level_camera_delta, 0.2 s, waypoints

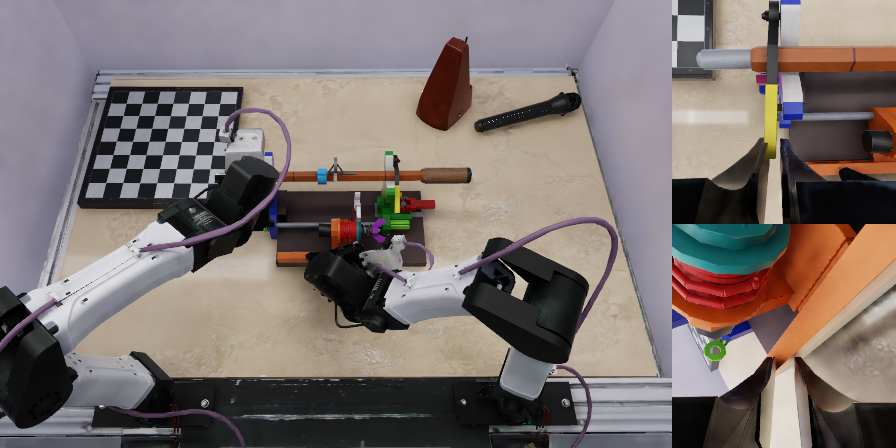R -46 914 418, -23 59 77, 33 79 -51, 15. L -147 798 471, 1 63 78, 100 -2 0, 7. Camera 957, -1 88 48, 100 1 0

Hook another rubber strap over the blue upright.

R501505502499500498499 L501505503514499501493
